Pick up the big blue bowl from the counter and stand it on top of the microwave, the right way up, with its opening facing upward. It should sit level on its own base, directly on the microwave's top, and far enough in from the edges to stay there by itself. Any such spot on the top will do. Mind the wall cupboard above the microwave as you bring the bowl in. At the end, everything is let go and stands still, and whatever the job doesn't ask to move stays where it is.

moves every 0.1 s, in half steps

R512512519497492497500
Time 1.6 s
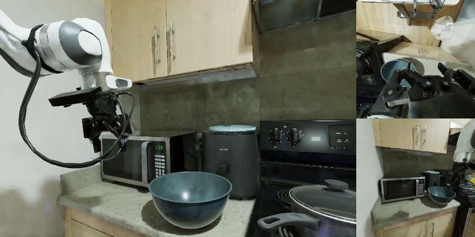C500 R451527375510599512408505539087e417438252

R526524540494482495500
R540536560492472491500
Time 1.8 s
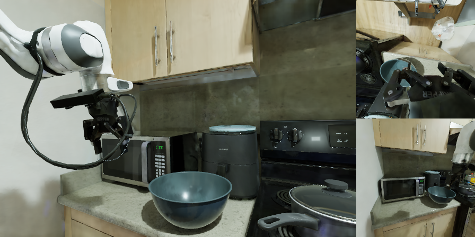C500 R452529376511599512407506535087e418438255

R551544578491468489500
R559546585488466489500
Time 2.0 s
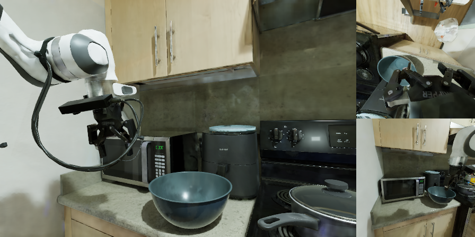C500 R455532381513599510404510527087e421436261

R562548587488466489500
R562550587488466489500
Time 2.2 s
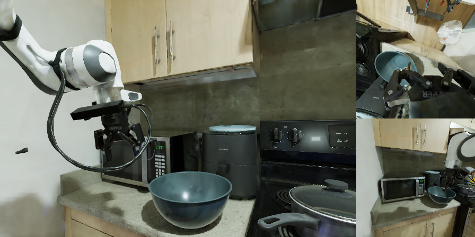C500 R458536386515598509403513519087e424435269

R560550586488466489500
R558554582488464489500
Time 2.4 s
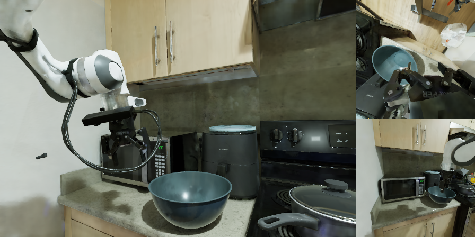C500 R462540391517598507402517510087e427434276

R555554576490466491500
R552550568491470492500
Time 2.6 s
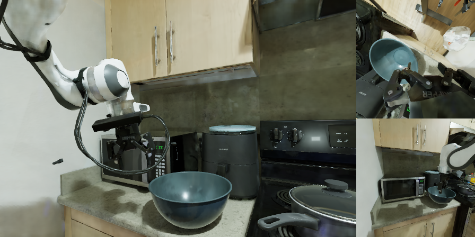C500 R465545395519598505402519502087e430435283

R544542558493474493500
R538534547495478493500
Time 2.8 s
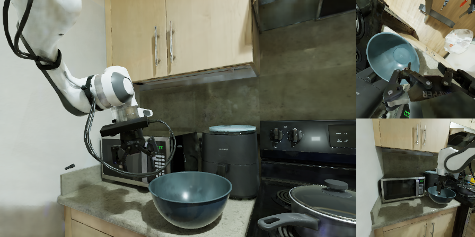C500 R467549398520598504402520496087e432436289

R532528536495482493500
R527522527497484495500
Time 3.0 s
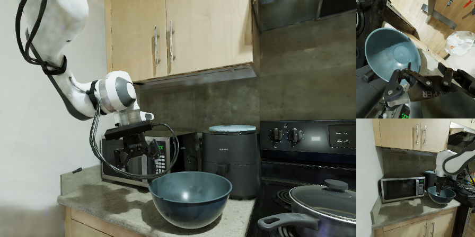C500 R469551400521598504403521492087e433436292

R524518524498486496500
R524514521500488494500
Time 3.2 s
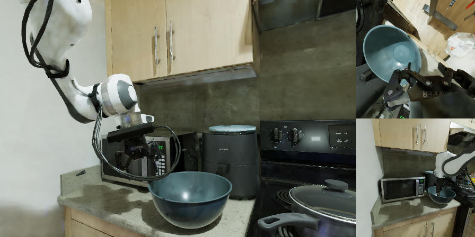C500 R469553401522598503403522489087e434437294

R522512520500490494500
R521510519500490494500
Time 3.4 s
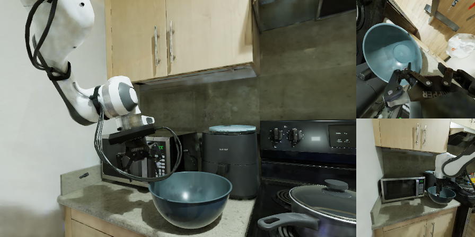C500 R470554401523597503404523487087e435437295

R521512519500490497500
R519506517500492497500
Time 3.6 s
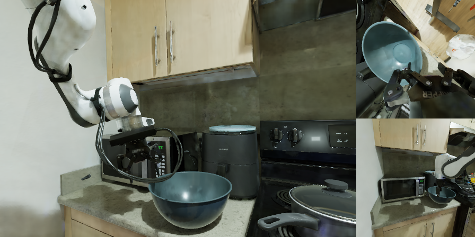C500 R471556402523597503404523485087e435437296

R518502516501494499500
R516498515
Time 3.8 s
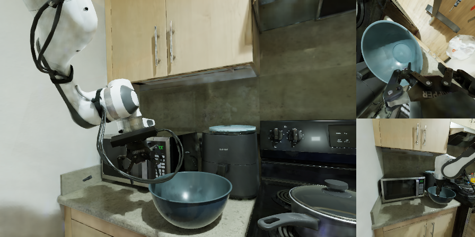C500 R471556402523597503404523484087e436437297

R515496513
R513494512
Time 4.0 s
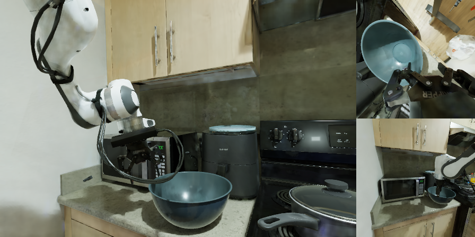C500 R471556402523597503404523484087e436438297

R513494512
R512496511
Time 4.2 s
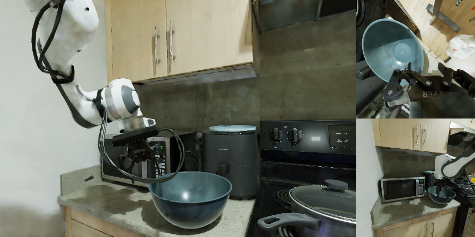C500 R472556403523597504404524483087e436438297

R507498507
R504500504
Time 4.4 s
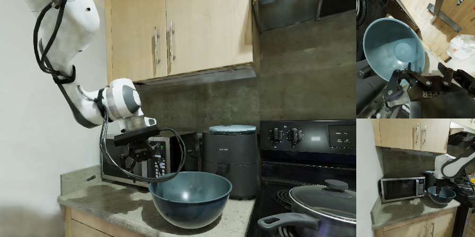C500 R473556403524597504404524483087e436438297

hold
hold
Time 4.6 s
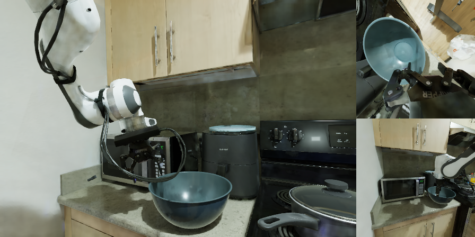C500 R473556404524597504404524483087e436438298

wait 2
R500518500
R503536500
R507558501499500499482
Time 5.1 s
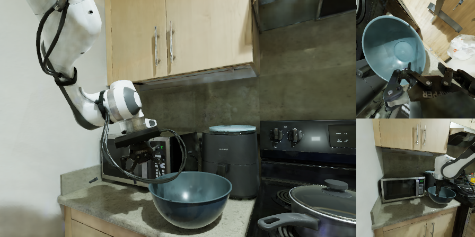C500 R473558404524597504405524482086e437438299

R511574499500500500482
R510570498500502500467
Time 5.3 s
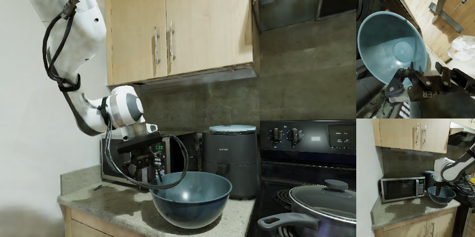C500 R474563405524597504405524480072e438439302

R508560497500504500478
R503536494500506500460
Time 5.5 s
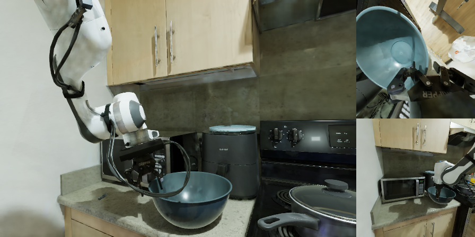C500 R475568404524597504405524480058e440441305

R498516496503506500460
R497502497503506500460
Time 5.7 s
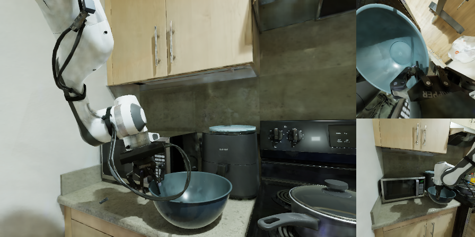C500 R475569405523597504405524480038e440441306

R497496497503506500460
R497496495501506499467
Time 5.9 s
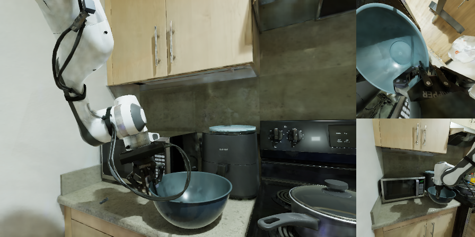C500 R475569405523597504405524480018e440441306

R497496495501506499477
R497496495501504499486
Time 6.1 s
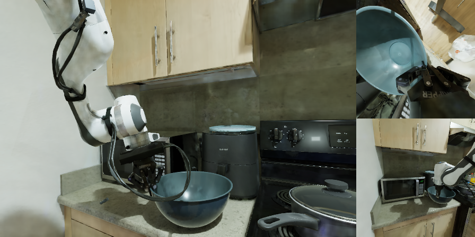C500 R475569405524597504405524482006e440441306

R497496495501502499494
R497496495500502500494
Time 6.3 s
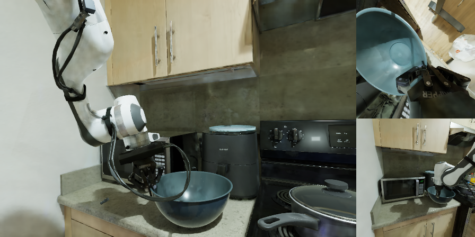C500 R475569405524597504405524482006e440441306

R497496495500500500494
R497496495
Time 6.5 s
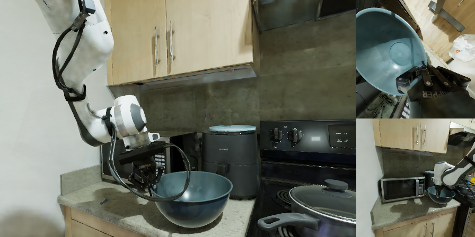C500 R475569405524597504405524482006e440441306

R497496495
R497496495
R497496495
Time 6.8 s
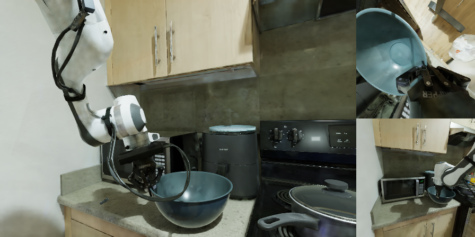C500 R475569404524597504405524482006e440441305

R493482493
R490466491
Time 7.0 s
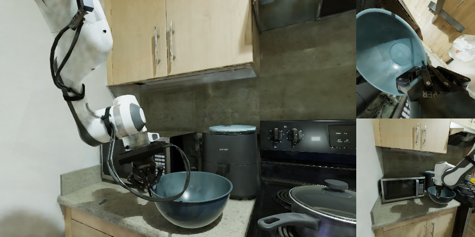C500 R475569404524597504405524482006e440441304

R485438490
R482414487
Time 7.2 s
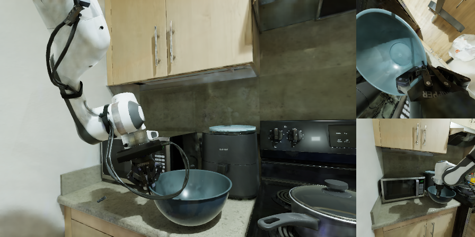C500 R474566403524597505405525483006e439440302

R484408485
R485410484
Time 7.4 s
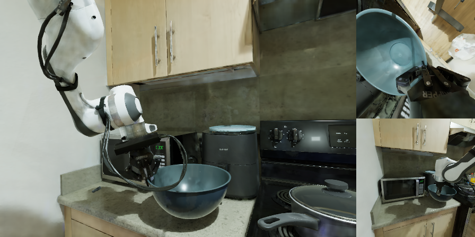C500 R473559403525597505405525484006e437438299

R488436487
R491464489
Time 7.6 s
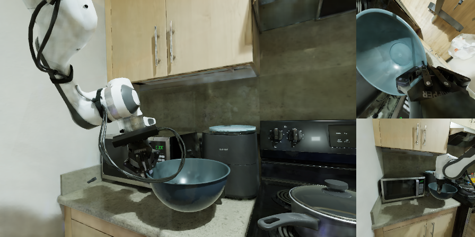C500 R473555402525597505405526484006e435437295

R494484492496496502494
R496494496495496503494
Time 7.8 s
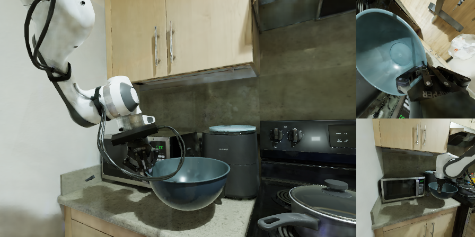C500 R473554401525597505405526484006e435437294

R496496499495496503494
R496492502497496503494
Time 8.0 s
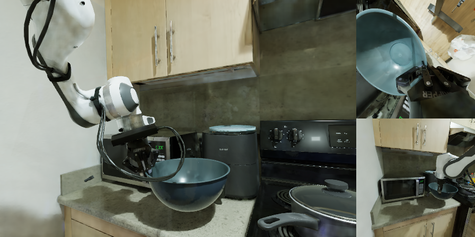C500 R472554401525597505405525483006e435437294

R497492503
R500490506
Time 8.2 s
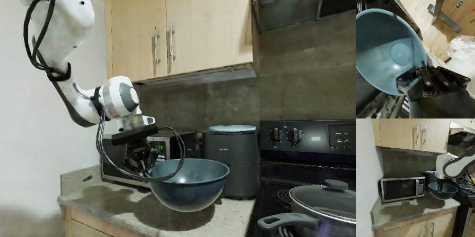C500 R472554401524597505405525483006e435437294

R500492506
R502494504
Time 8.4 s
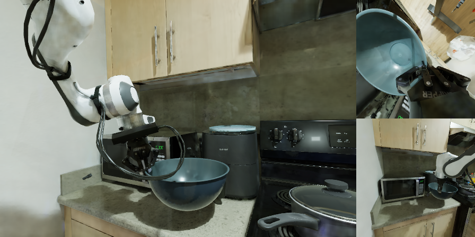C500 R472553401524597505405524482006e435437294

R502498504
hold
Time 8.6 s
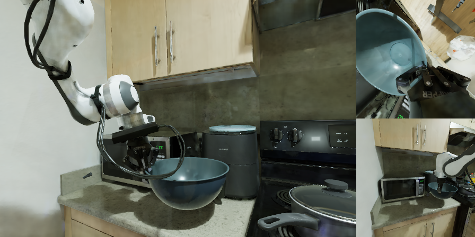C500 R472553401524597505405525482006e435437294

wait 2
R494478495499498501494
R487454488499494501494
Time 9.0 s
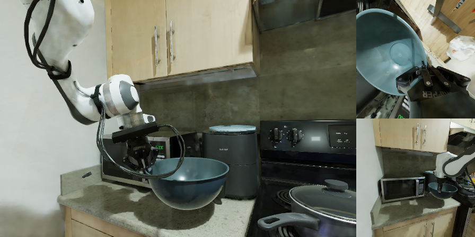C500 R472552401523597504405524481006e434437293

R476412479500488500494
R466376469501480499494
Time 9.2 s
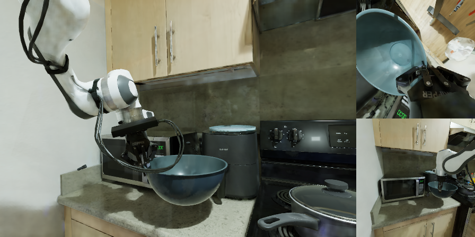C500 R470547400523597504405523478006e433436290

R458352466501474499494
R455344463501470499494
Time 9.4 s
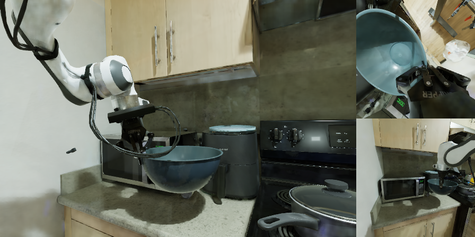C500 R467536398522597505407523472006e429435283

R457344470501466499494
R462348477501464499494
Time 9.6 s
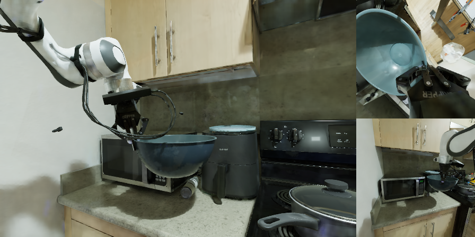C500 R463523396522597507410523464006e426434276

R466352493501460499494
R469356510500456500494
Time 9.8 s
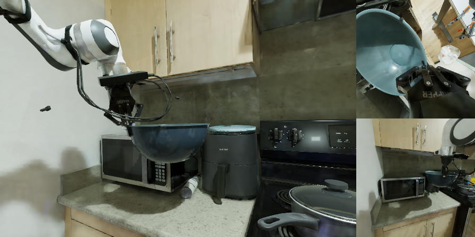C500 R460512394522597510414524454006e425435270

R475366542501452501494
R481376572501450501494
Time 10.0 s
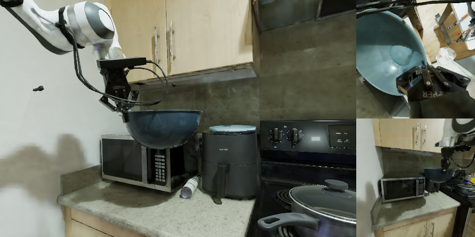C500 R457501396520597513421524444006e424435269

R494410594501454501494
R502440609499460501494
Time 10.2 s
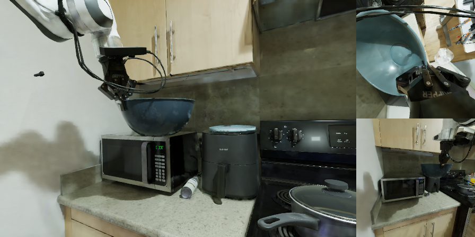C500 R455492400519597516429525435006e425434271

R510464618499464501494
R513486600497476503494
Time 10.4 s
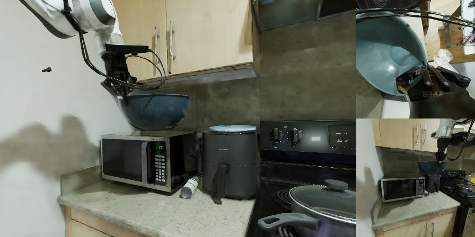C500 R454489406517597517435525428006e427434276

R517494604497478503494
R519496608499478501494
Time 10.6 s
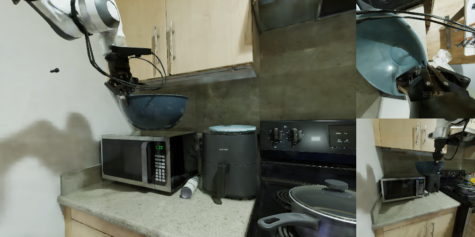C500 R455488412516597517439524424006e429435281

R518494618501474501494
R516496600501480501494
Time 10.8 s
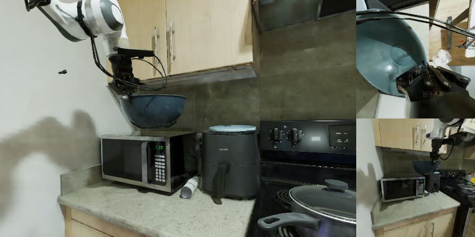C500 R455487418515597519444524420006e430435287

R514500604500482503494
R516502608500482503494
